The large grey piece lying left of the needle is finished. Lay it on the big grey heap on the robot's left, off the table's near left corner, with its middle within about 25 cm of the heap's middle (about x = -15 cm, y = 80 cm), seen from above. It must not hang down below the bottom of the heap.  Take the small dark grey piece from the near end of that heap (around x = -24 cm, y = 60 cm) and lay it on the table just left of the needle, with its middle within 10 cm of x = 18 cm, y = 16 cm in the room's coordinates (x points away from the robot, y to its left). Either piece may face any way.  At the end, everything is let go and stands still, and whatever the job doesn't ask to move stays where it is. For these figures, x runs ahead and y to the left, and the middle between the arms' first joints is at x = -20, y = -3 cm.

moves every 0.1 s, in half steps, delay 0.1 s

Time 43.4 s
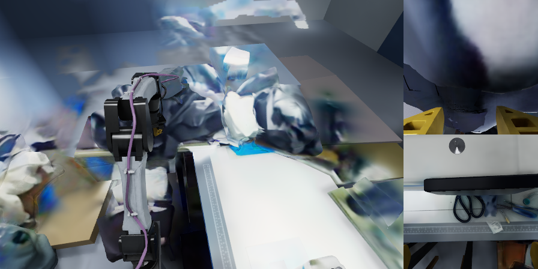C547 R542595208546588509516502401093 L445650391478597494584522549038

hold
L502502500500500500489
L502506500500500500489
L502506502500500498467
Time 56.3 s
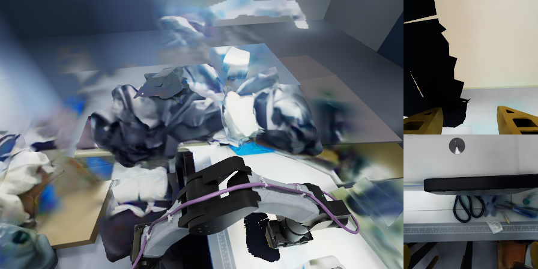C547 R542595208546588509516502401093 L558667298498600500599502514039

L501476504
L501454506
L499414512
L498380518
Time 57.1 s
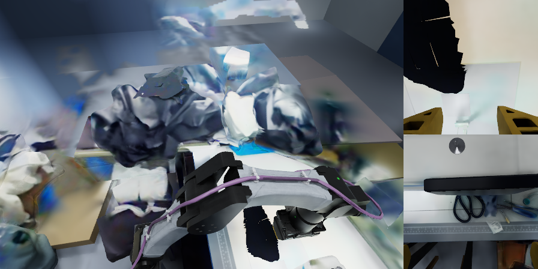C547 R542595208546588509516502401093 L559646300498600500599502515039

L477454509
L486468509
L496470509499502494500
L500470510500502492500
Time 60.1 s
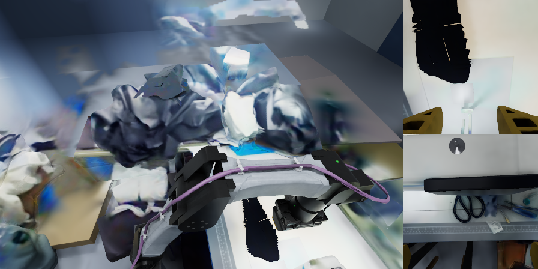C547 R542595208546588509516502401093 L557640301499600500599501514039

hold
hold
hold
hold
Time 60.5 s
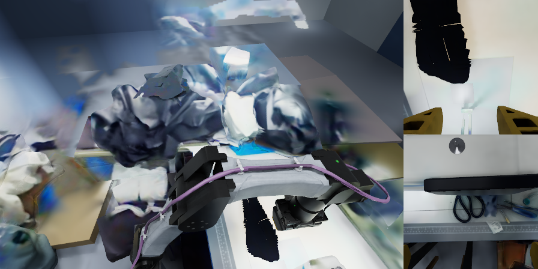C547 R542595208546588509516502401093 L557640301499600500599501514039

hold
hold
hold
hold
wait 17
done
